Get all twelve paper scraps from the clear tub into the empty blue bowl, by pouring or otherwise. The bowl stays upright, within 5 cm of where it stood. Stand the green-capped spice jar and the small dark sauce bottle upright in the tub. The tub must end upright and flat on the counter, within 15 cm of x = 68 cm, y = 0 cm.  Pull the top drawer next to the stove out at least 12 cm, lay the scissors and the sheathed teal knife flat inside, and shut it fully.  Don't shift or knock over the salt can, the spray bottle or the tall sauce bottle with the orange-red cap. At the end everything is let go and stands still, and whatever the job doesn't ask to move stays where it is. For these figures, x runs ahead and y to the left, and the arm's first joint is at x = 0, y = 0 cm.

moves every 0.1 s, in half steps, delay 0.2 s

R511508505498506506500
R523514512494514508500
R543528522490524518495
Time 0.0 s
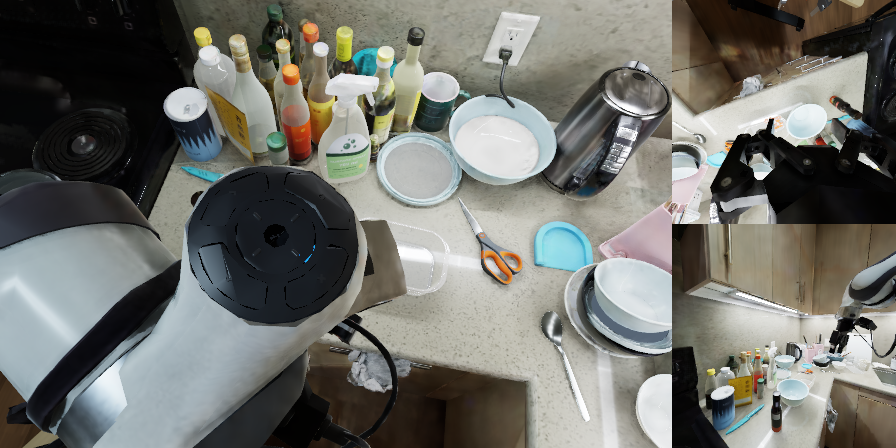C562 R490629288493598520414484548084e421539184

R562534533487534525495
R576540541484538532491
R584544544483542536495
R586546549482542538491
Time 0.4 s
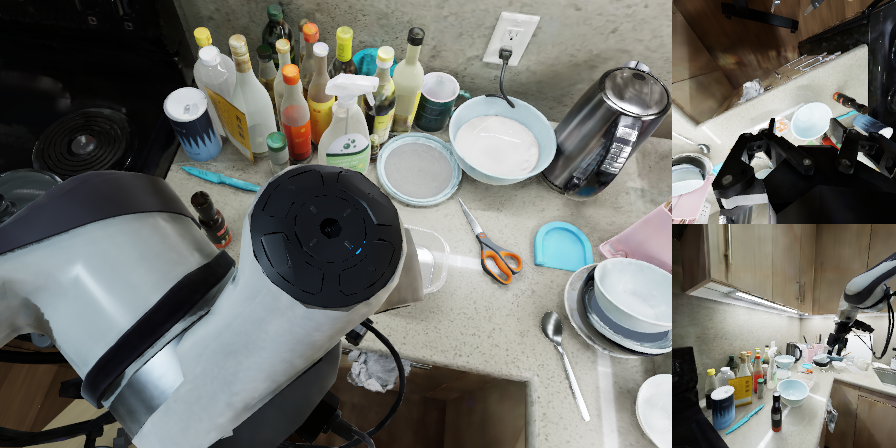C562 R494633290489598518420480557079e425539189

R585546551480542537495
R585546551481542540489
R583544550481542540494
R583546550482542538487
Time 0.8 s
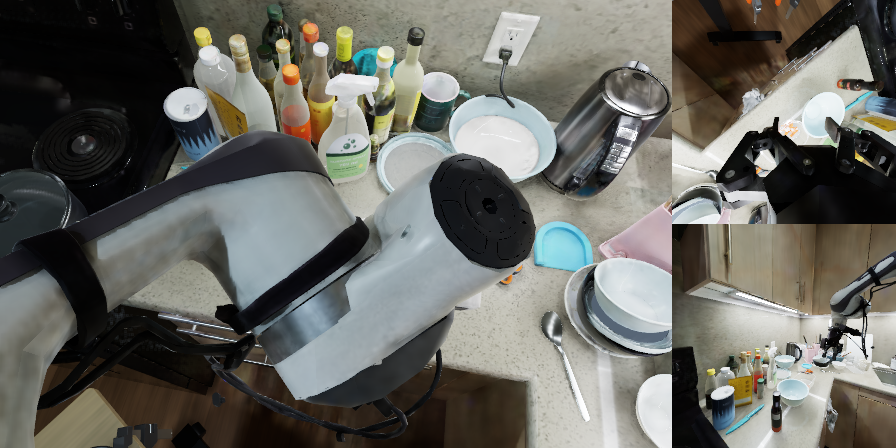C562 R505641295476596514438473573069e437540205

R583546550482542538493
R581548551484542539486
R577548549484542539493
R571550547484542539490
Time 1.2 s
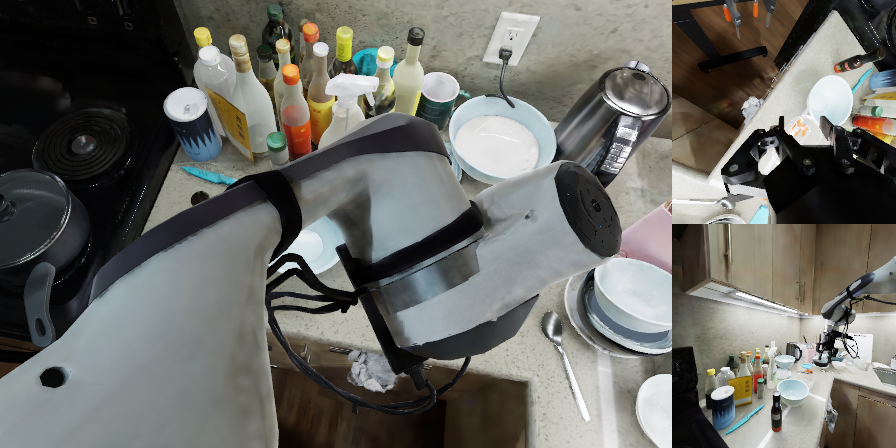C562 R515648300462591514460470586054e451546220

R566550545484542539500
R558548542484542539500
R551546539484542539500
R546546536484540539500
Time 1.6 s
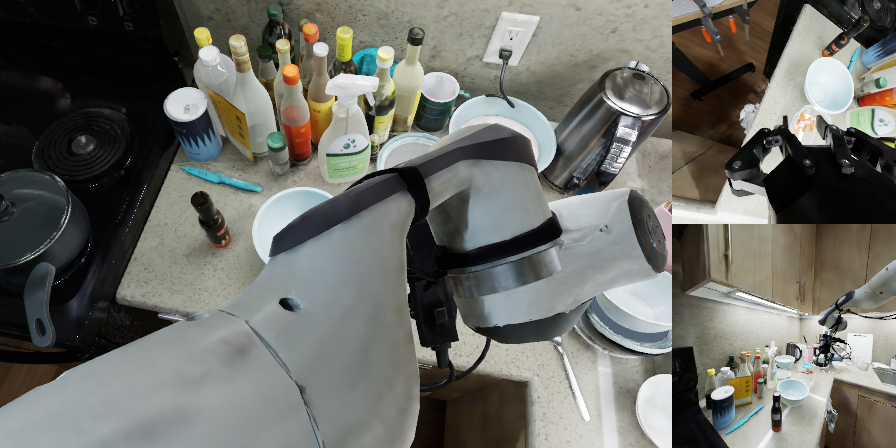C562 R523657305450585517484471595044e464557231

R540546534484540539500
R530530528488528530500
R524528525489524526500
R516524524493522523500
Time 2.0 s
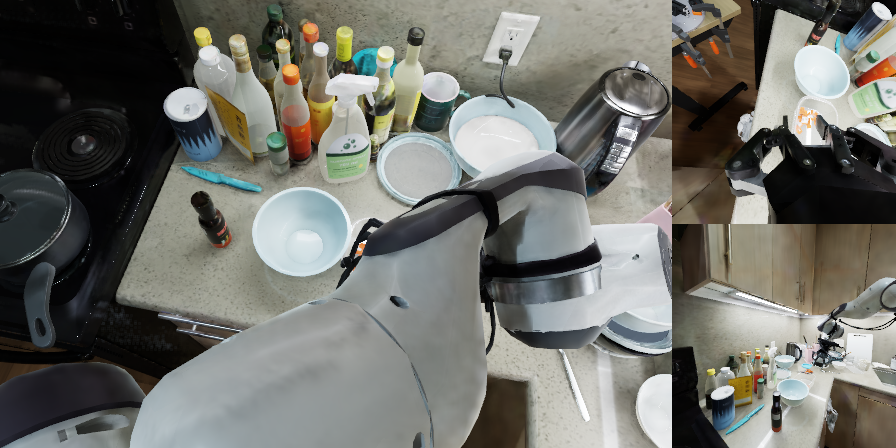C562 R528666309440577523508478597044e474567236

R513520525493520521500
R509512519495516517500
R506508516496510514500
R503504514498506510500
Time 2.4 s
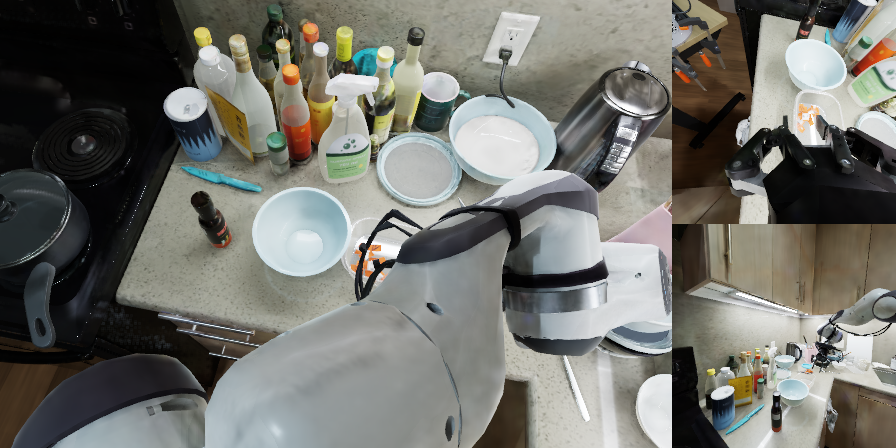C562 R530672311436572526520483596044e478574238

R499502513499504508500
R497504512499504508500
R499504513499504508500
R499508513500504506500
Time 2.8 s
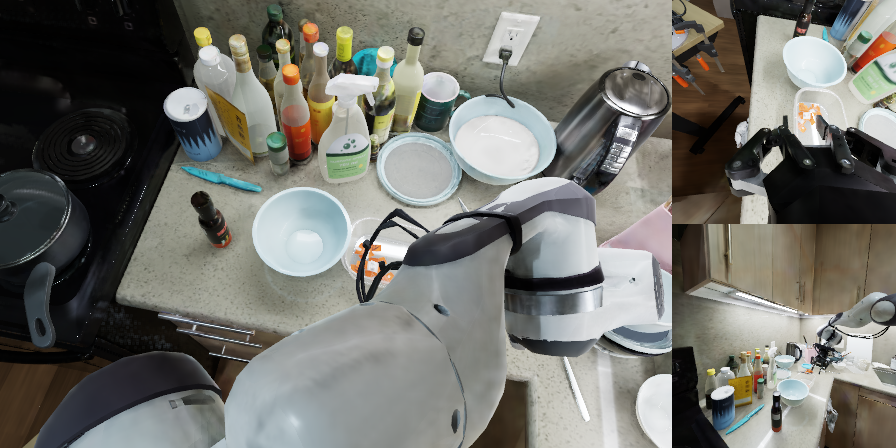C562 R530675312435571527523484596044e480576239

R501504513500504506500
R504500512500504504500
R506496511500504504500
R506492511500504504500
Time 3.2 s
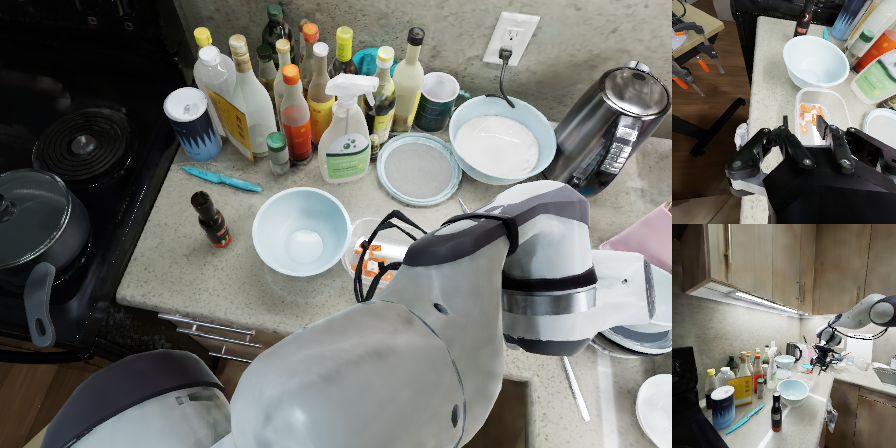C562 R529677312434570527523485596044e480577240

R508492512
R508492512
R505492509
R503494503
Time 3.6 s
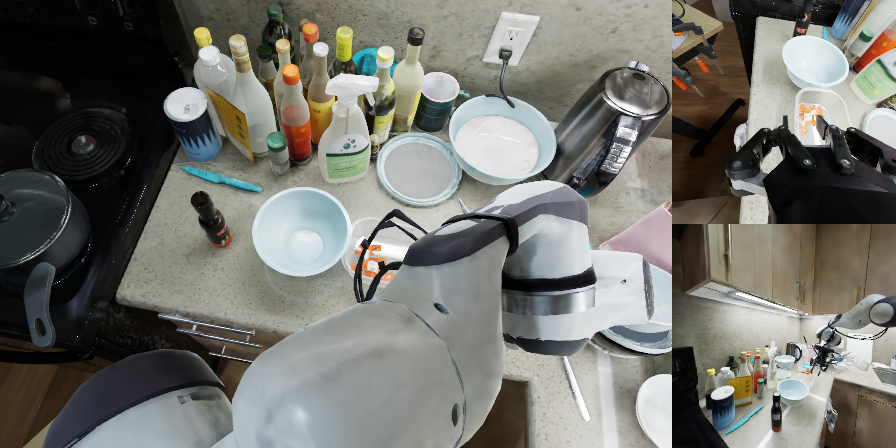C562 R529677313434570527524485596044e480578240

R500496500
hold
hold
hold
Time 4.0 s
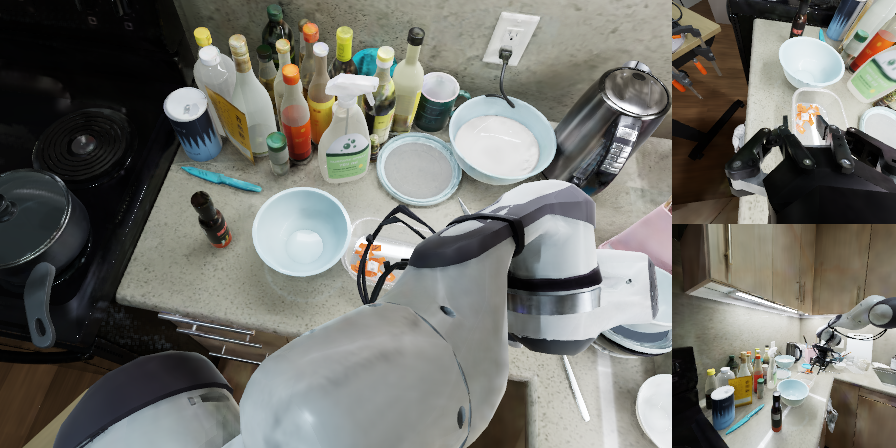C562 R530676314433569528525485596044e481579240

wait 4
R498516499501502498500
R499532497501506498500
R494554500501506498500
R490572502499508497500
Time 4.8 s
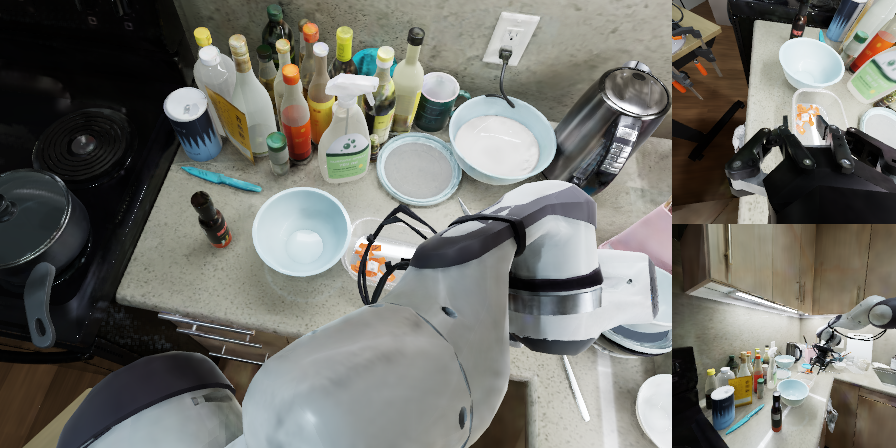C562 R530676314432568528525486596044e482580240

R484580506500506496500
R479580509502504494500
R479566509502502494500
R482554506503500493500
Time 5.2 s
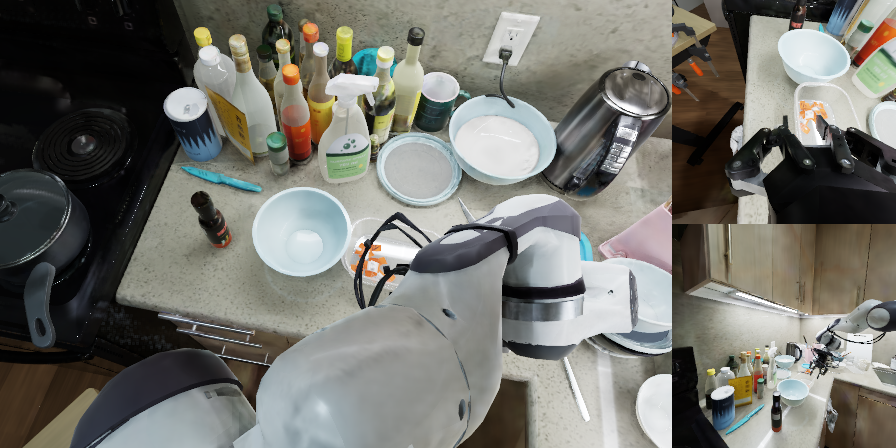C562 R528684314432567529528487595044e483582241

R490534502503500493500
R496520500503500493500
R499512497503498493500
R499510497504498491500
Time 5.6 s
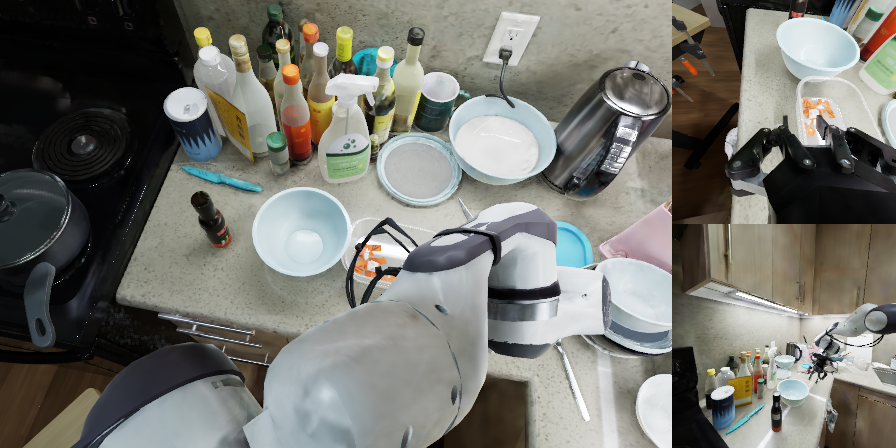C562 R526691315432567530529488595044e483584242

R500510496504498491460
R500510496503498493460
R497508497502500494460
R495502496502500496468
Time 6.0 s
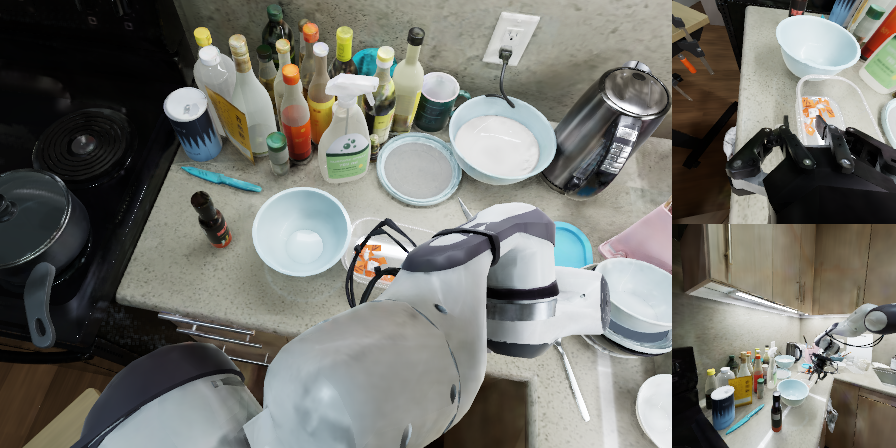C562 R526692316433568530529487595037e483584242

R497498497502500496478
R497492497501500498487
R500492496500500500493
R500494496500500500493
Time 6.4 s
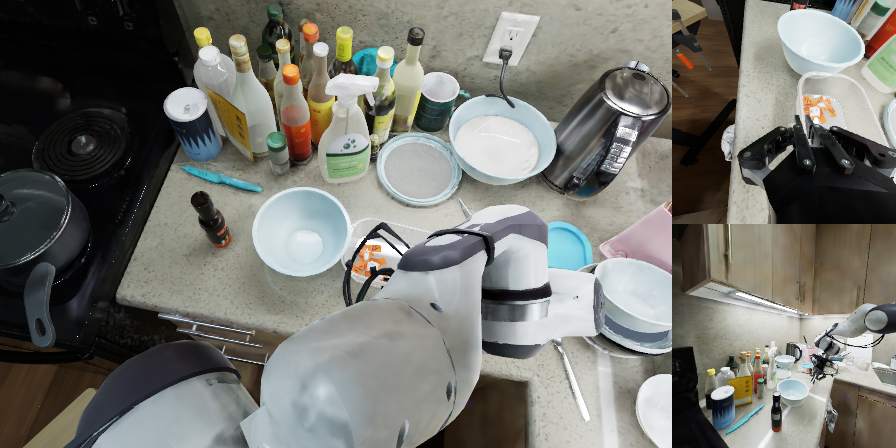C562 R526693316434569530528485595007e482583243

R501496498500500500493
hold
hold
hold
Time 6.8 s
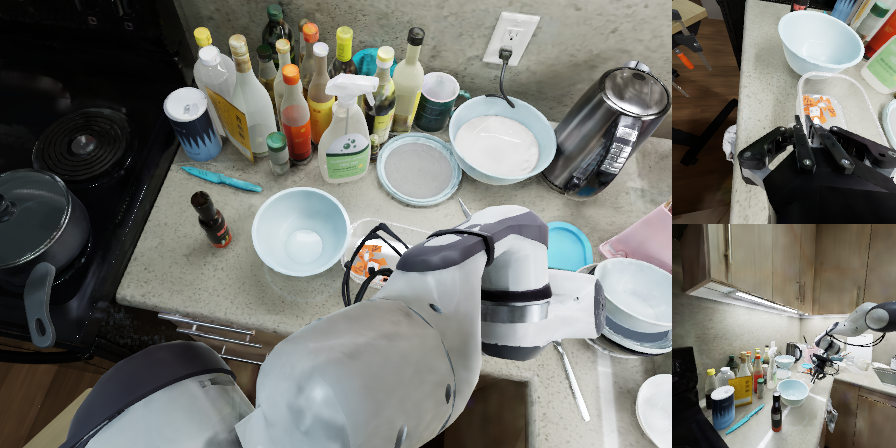C562 R525692315434569530529485595007e482582242

hold
R506492500
R513484499
R520474498
R525468497
R529460497
R533454494
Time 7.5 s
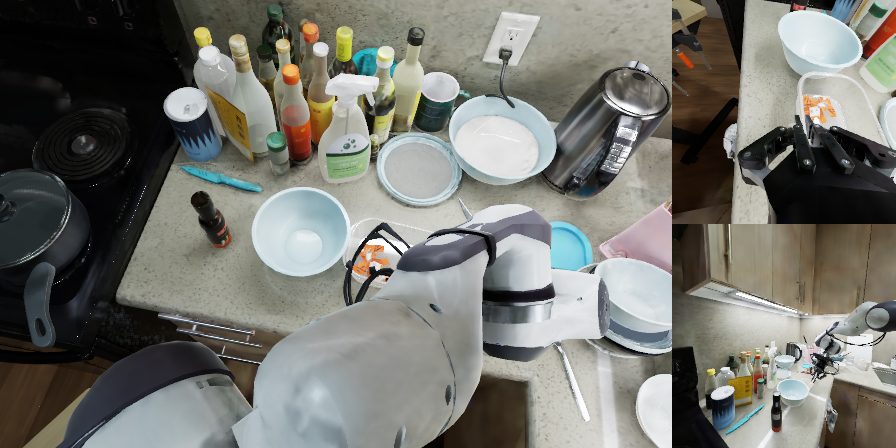C562 R527691315435570531529485595007e482582242

R544440492
R555428488498498506493
R563422485496500505493
R565422484494500504493
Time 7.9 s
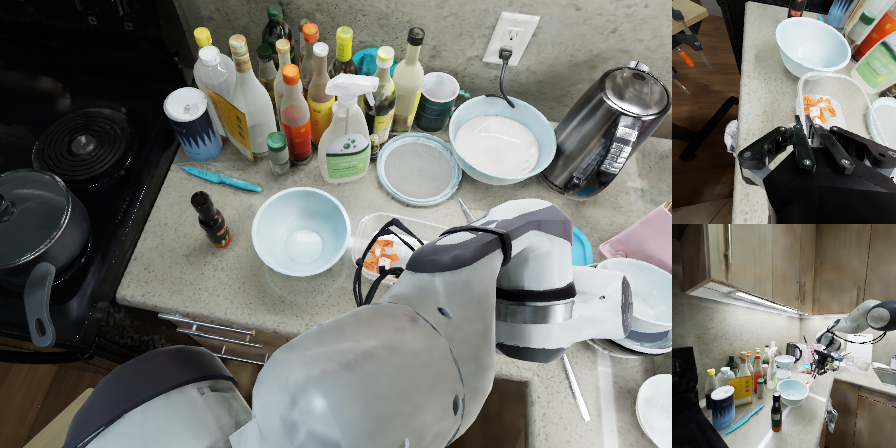C562 R531685315436570532528483594007e482581241

R549448486491498505493
R531474489491498505493
R516498492491498505493
R509512495490498504493
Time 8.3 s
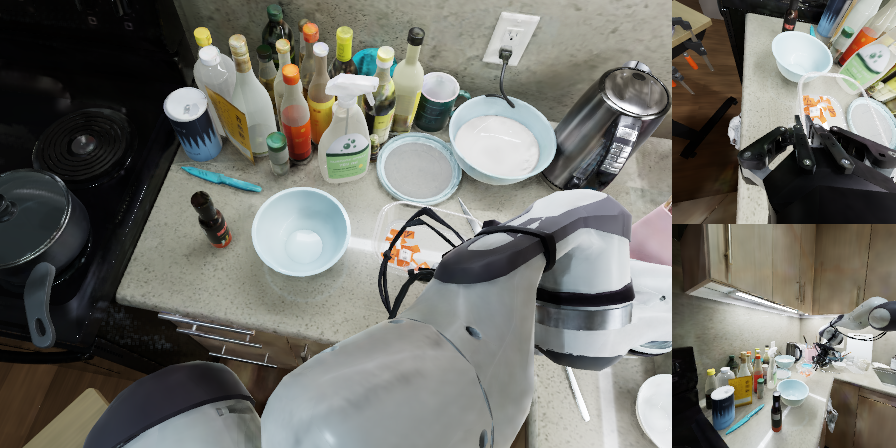C562 R539673313436569534529481594007e484581238

R507514494490498504493
R509512495491498505493
R511506500495498502493
R516496504
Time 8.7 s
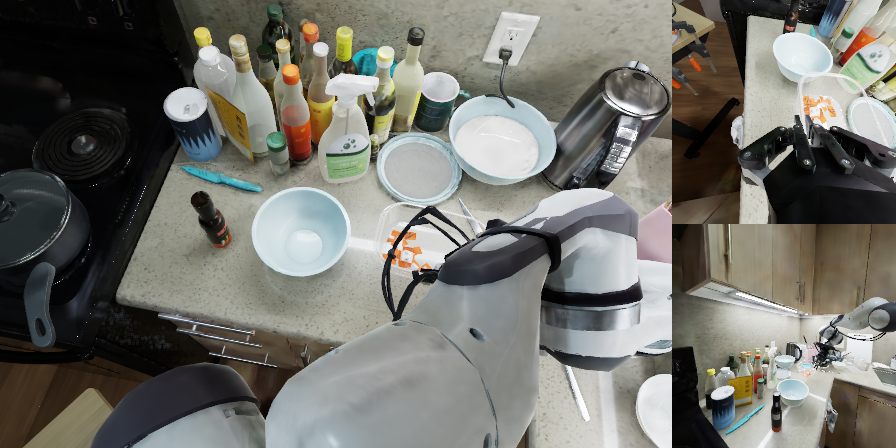C562 R539673312435569532529484594007e485582238

R515488506
R510484506
R506486507
R500492504
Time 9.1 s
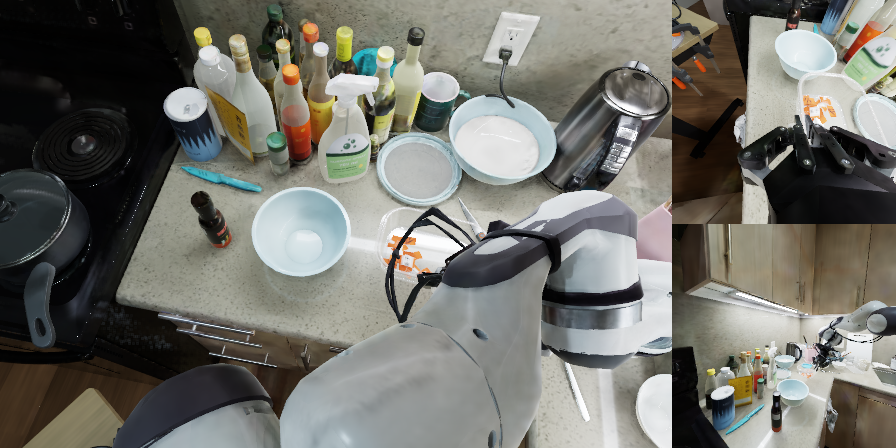C562 R540675312434569530528486595007e487585238

hold
R496502498
R496502498
R496502498
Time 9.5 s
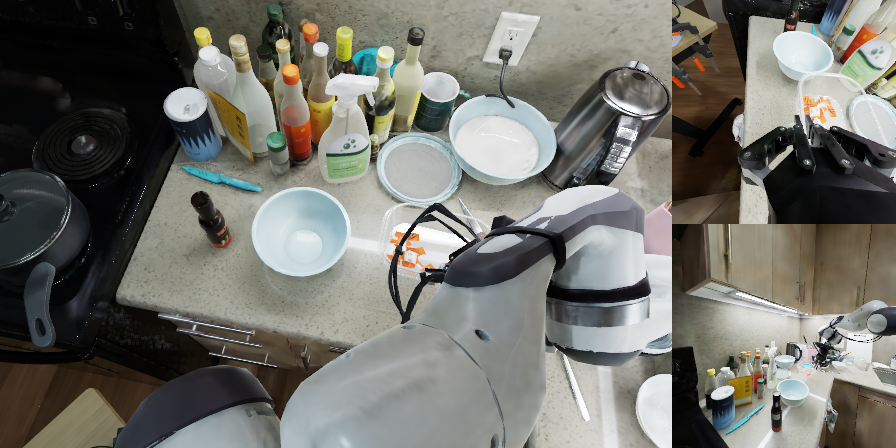C562 R541673313434569530528485595007e487585238

R496502498
R496502498
R496502498
R496502498
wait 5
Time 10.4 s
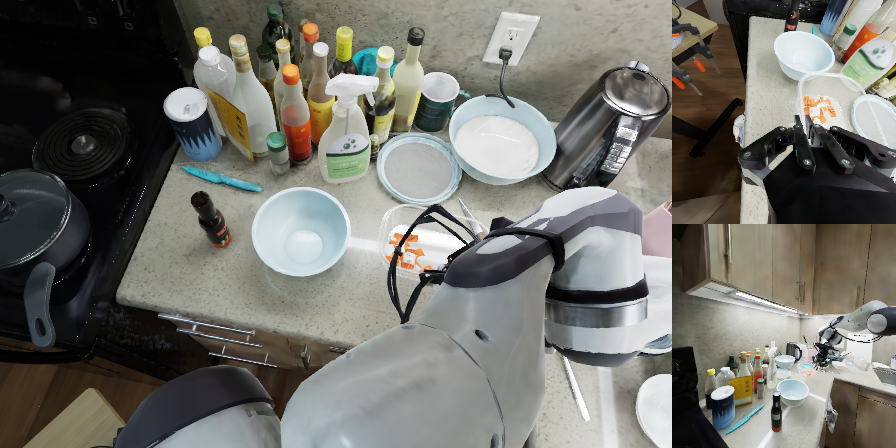C562 R540674312434569530528486595007e487585238

R491486507498496495493
R482476512498490490493
R467460523496482479493
R455446529493476469493
R447440534493472460493
R441440532493472454493
R442448524495474450493
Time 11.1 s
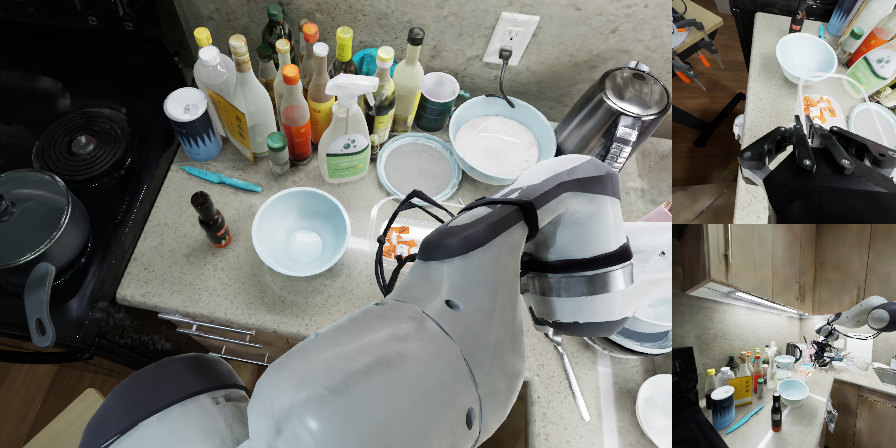C562 R536669316438575523519486597007e482580240

R446456516497474449493
R449466507498478447493
R452472501500480448493
R452476495501482446493
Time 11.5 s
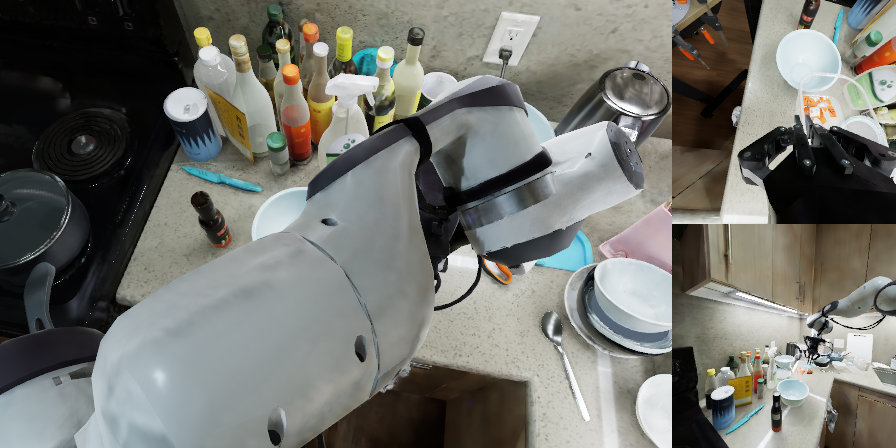C562 R527660325458590512501487599007e467566241

R453478493503486447493
R453480489503490447493
R453480489503492445493
R454480485505496446493
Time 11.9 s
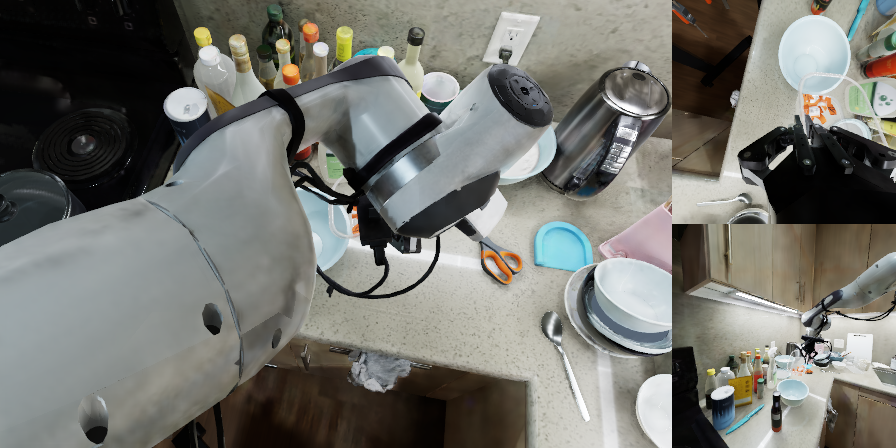C562 R521658327479597509489489599007e455557238

R454480485507496447493
R457480484507498447493
R459480483509500447493
R461482484509500452493
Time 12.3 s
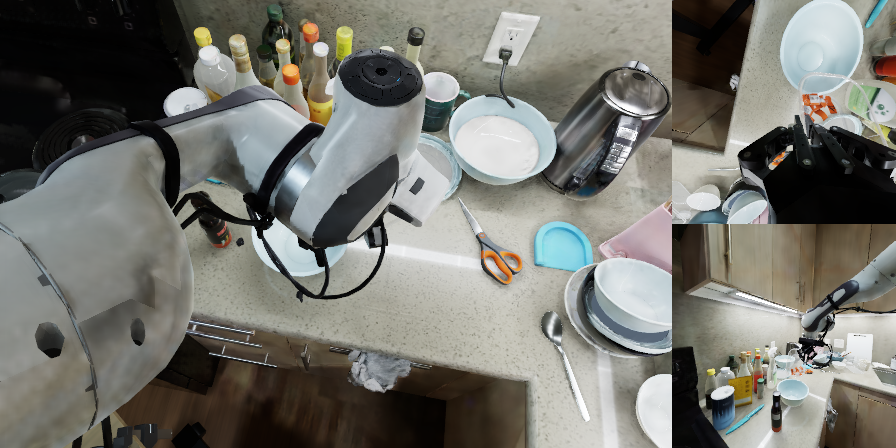C562 R514656327507599509482492598007e444549231

R462484486510500454493
R466484488511500459493
R469486491510502461493
R470486494510502461493
